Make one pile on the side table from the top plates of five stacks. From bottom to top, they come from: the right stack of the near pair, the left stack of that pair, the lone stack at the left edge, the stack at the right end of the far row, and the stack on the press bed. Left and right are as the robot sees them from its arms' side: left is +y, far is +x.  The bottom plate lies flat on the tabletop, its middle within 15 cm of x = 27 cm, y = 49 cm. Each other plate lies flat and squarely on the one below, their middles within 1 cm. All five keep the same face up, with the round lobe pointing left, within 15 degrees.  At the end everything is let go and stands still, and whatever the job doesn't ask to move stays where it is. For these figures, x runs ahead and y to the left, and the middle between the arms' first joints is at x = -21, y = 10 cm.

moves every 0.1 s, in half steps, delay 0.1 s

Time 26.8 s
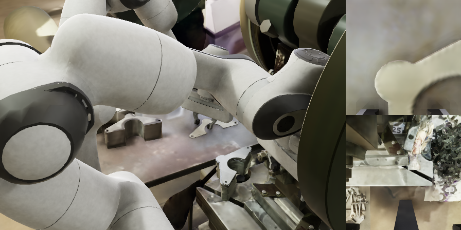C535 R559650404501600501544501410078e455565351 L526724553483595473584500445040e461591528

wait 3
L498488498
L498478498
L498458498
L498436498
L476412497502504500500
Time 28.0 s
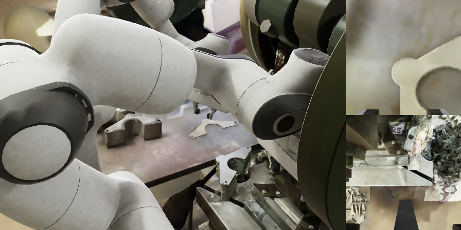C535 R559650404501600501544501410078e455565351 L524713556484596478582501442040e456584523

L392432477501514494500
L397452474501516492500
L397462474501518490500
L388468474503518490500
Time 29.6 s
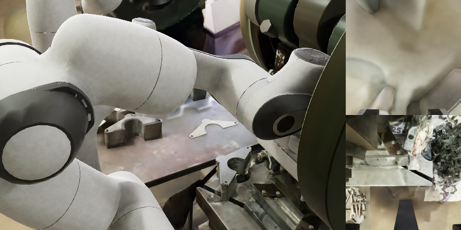C535 R559650404501600501544501410078e455565351 L469699558493599493557498418040e439561492

L382476480511518493500
L384476480511516493500
L392488479509514495500
L404496479508512497500
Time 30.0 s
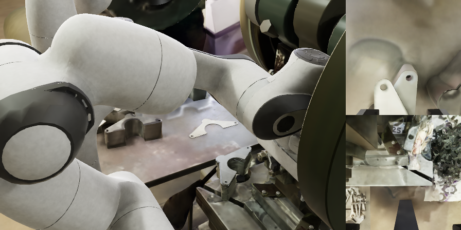C535 R559650404501600501544501410078e455565351 L456698559496600496550499413040e439560487

L418504477506510497500
L442502478506508497500
L457510478505506497500
L469516479
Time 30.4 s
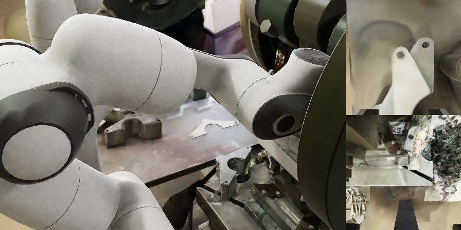C535 R559650404501600501544501410078e455565351 L444698559497600500544501410040e437560486

L472520480
L474522480
L476526483
L478528483
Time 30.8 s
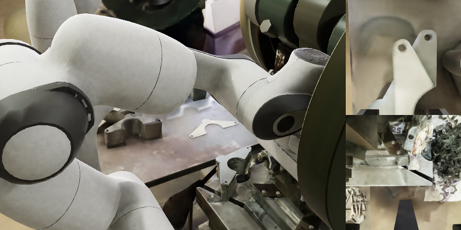C535 R559650404501600501544501410078e455565351 L442699558498600502544502410040e436560487

L480528485500504498500
L482528485
L484528484
L486522484
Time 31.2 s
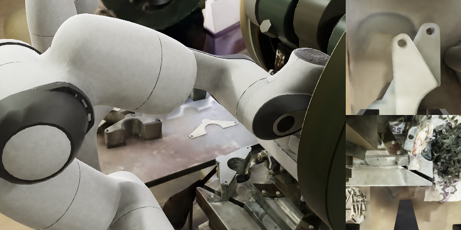C535 R559650404501600501544501410078e455565351 L441702558498600502542503409040e434560490

L488516484
L488510486
L488506486
L488506488
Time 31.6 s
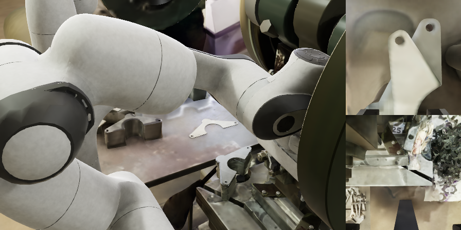C535 R559650404501600501544501410078e455565351 L441704558499600502541502409040e433561492

L488506488
L488506486
L491506489
L495504491
hold
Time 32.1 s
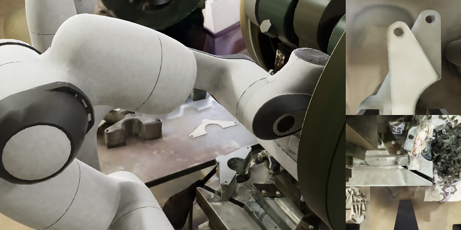C535 R559650404501600501544501410078e455565351 L439704556499600502542502409040e433561492

hold
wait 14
L504502503
L504504503
L504508503
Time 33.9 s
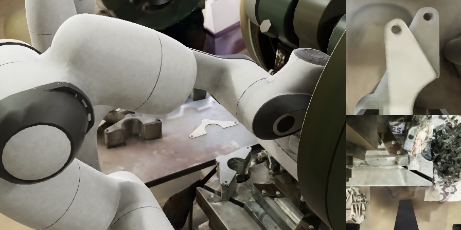C535 R559650404501600501544501410078e455565351 L439705556499600502542502409040e433561492

L504512503
L502514502
L502514502
L504514503
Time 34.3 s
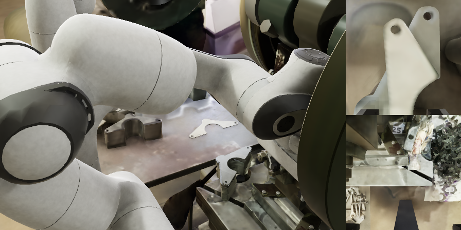C535 R559650404501600501544501410078e455565351 L439705556498600502542503409040e432561492

L504512503
L506510503
L506508503
L506506503
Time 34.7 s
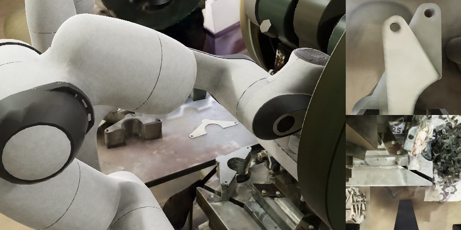C535 R559650404501600501544501410078e455565351 L439706556498600502542503409040e432562494

L503506505
L503506505
L504506503
L502504502
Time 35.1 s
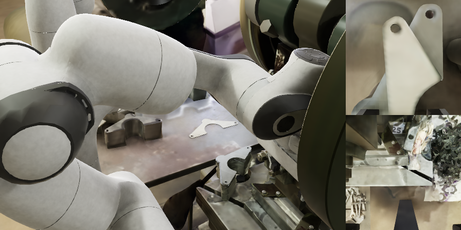C535 R559650404501600501544501410078e455565351 L439707556498600502542503409040e431562494

hold
hold
hold
hold
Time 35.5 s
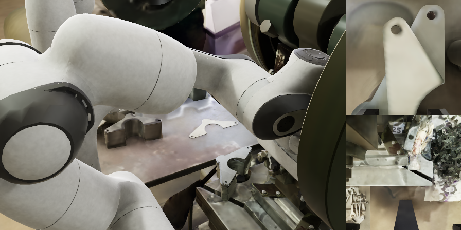C535 R559650404501600501544501410078e455565351 L440707556499600502542502409040e431562495

hold
L500498498500500500495
L500498498500500500495
L500498498500500500490
L500498498500500500490
L500498498500500500490
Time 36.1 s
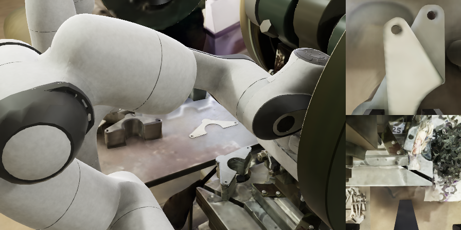C535 R559650404501600501544501410078e455565351 L440707556499600502542502409026e431562495

L500498498500500500492
L500498498500500500495
L500498498500500500495
L500498498500500500495
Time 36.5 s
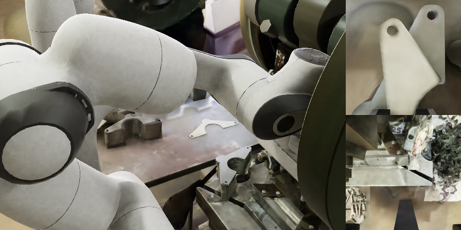C535 R559650404501600501544501410078e455565351 L440707556499600502542502409021e431562495

L500498498500500500505
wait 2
L500484498
L500468498
L526460500500508502500
L549454499499514504500
L561452498501516504500
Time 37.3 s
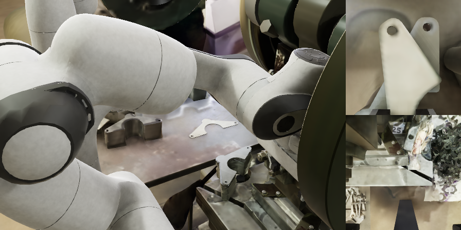C535 R559650404501600501544501410078e455565351 L443706557501600501542501409021e433562494

L575462500501518504500
L583472501501518504500
L588482504499518504500
L562486505499510504500
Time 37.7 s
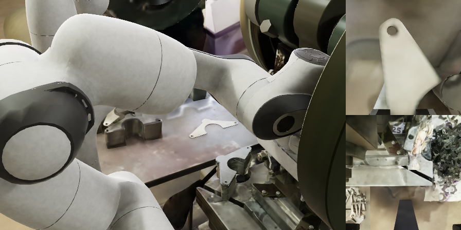C535 R559650404501600501544501410078e455565351 L455702556500600502533502406021e437561490

L566490507499510504500
L570494508499512504500
L583498510497516504500
L565502509498512502500
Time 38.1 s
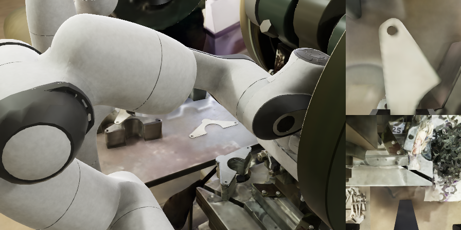C535 R559650404501600501544501410078e455565351 L466700556500600502528502404021e440561489

L571506510496512501500
L575510510496514501500
L589510510496516501500
L571510512496512501500
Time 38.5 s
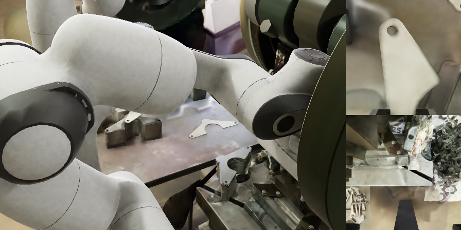C535 R559650404501600501544501410078e455565351 L476700556500600502520502402021e441561491

L575510512496512501500
L577510513498512502500
L589510512497514504500
L569510512497510504500
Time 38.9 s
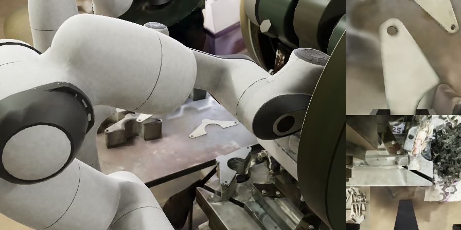C535 R559650404501600501544501410078e455565351 L488700556501600502514502401021e442563495

L575510512497512504500
L577510515498514502500
L587512516498516502500
L567512515499510504500
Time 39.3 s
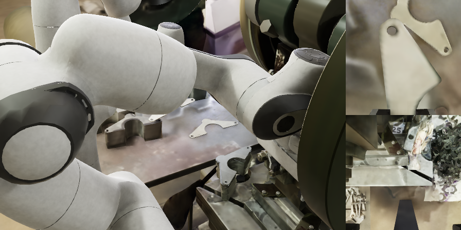C535 R559650404501600501544501410078e455565351 L500700556501600501507501400021e444565500

L572512516499510504500
L576512519499512504500
L586512520499516504500
L566512521499512504500
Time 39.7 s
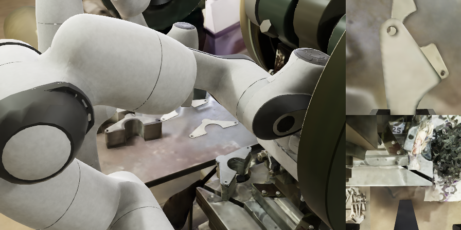C535 R559650404501600501544501410078e455565351 L511701556501600500500500400021e447568505

L570514522499512504500
L574516522501512504500
L584516524501514504500
L565516523501510504500
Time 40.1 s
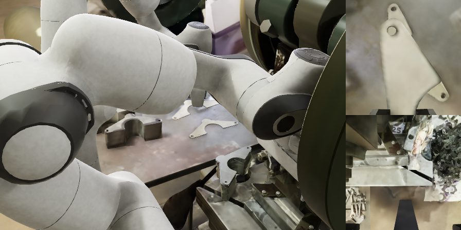C535 R559650404501600501544501410078e455565351 L523701556502600499493499400021e451571509

L561534523501510504500
L559552526503510506500
L559566526503510506500
L545556524503506505500
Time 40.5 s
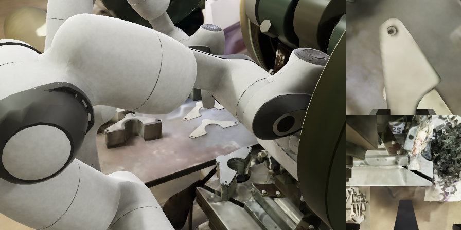C535 R559650404501600501544501410078e455565351 L533704555502600499486499401021e455576514

L531562524501504504500
L515560526
L506556527505500505500
L502544527506500503500
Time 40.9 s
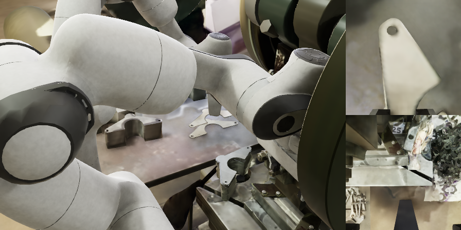C535 R559650404501600501544501410078e455565351 L538712555501600497484497401021e460582520

L505538525508500503500
L505534523508500501500
L503532523508498501500
L503528523508498501500
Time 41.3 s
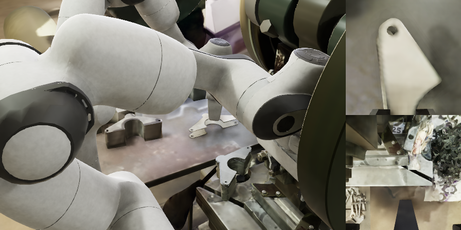C535 R559650404501600501544501410078e455565351 L538717556500600497484497401021e462585522

L501526522506500501500
L503526523506500501500
L503524523508500501500
L503524523508500501500
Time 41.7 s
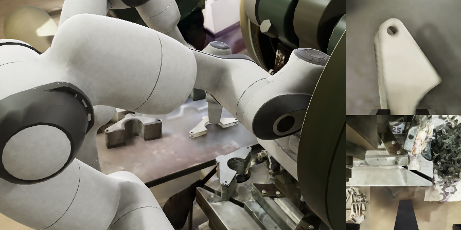C535 R559650404501600501544501410078e455565351 L538719556500600497484497401021e463587523

L501522520508500501500
L501518520508500501500
L501514520506500501500
L501510522506500501500
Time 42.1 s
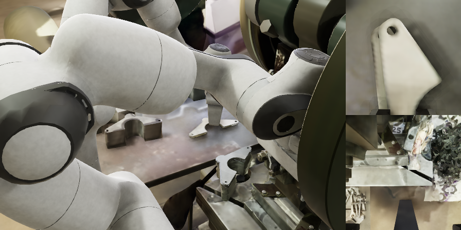C535 R559650404501600501544501410078e455565351 L538721556500600497484497401021e463588524

L501508522508500501500
L501508522508500501500
L501508522508500501500
L501508518
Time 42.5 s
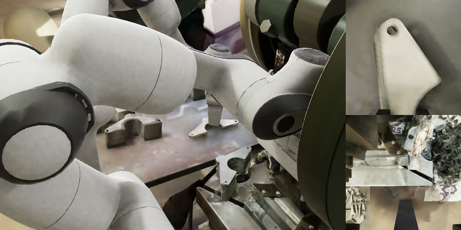C535 R559650404501600501544501410078e455565351 L538722557500600498484498401021e464588524

L502506512
L501504504
hold
hold
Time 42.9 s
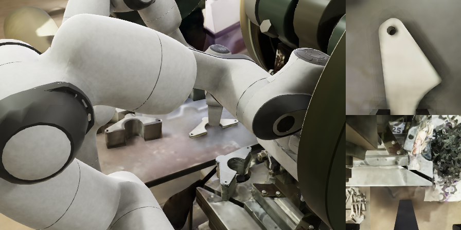C535 R559650404501600501544501410078e455565351 L538723559500600500484500401021e464589525

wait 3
L498502500
L498506500
L498508500
L498510500
L500508498498500500515
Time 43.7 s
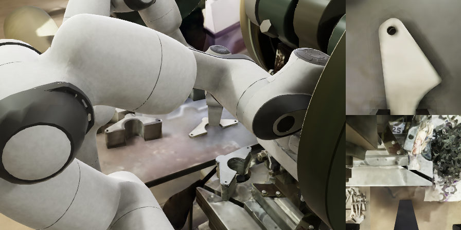C535 R559650404501600501544501410078e455565351 L538723559500600501484500401021e464590525

L500506498498500500515
L500506498498500500512
L500504498
L500504498
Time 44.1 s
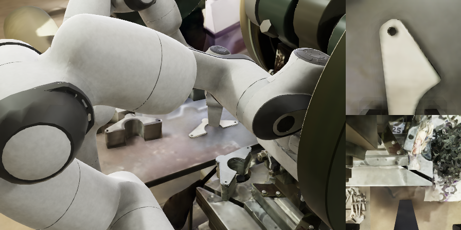C535 R559650404501600501544501410078e455565351 L538724559500600500484500401036e465590525

L500504498
L500504498
hold
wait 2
L502490500
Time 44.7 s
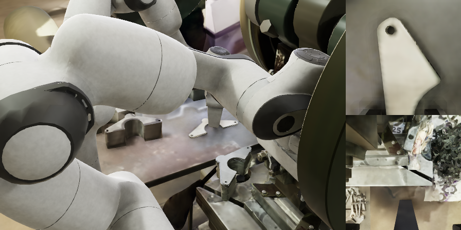C535 R559650404501600501544501410078e455565351 L538724558500600500484500401036e465590525

L500478500
L500458500
L498436498
L486412512500500502504
L472394524
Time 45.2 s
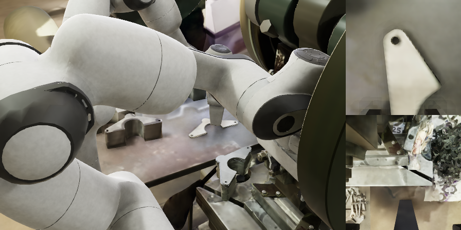C535 R559650404501600501544501410078e455565351 L540721559501600500484500401036e463589525

L453384550501504504500
L438384568501506506500
L431408575501506506500
L431432575499506504500
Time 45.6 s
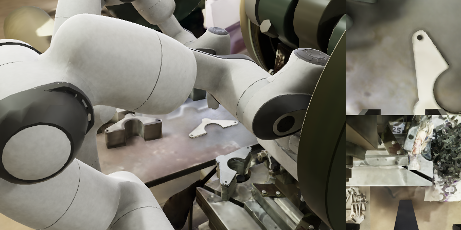C535 R559650404501600501544501410078e455565351 L537709567501600502484502401037e458584523

L440454566497506504500
L445466563495506503500
L449470564495506503500
L453470564496506501500
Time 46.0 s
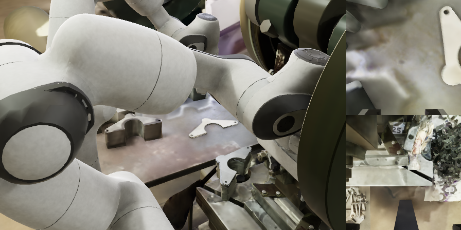C535 R559650404501600501544501410078e455565351 L527702582500600504482504402037e452581522

L454474568496506501500
L454476570496506501500
L456482571496506501500
L460494567496506501500
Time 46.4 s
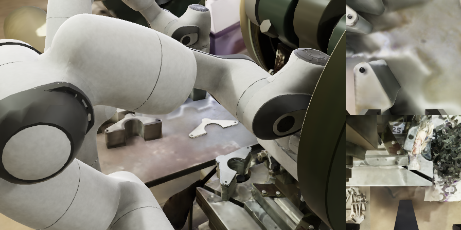C535 R559650404501600501544501410078e455565351 L520698593499600506480506402037e448582524

L468506558494506499500
L475512549494506499500
L484512530494504499500
L489518519494504501500
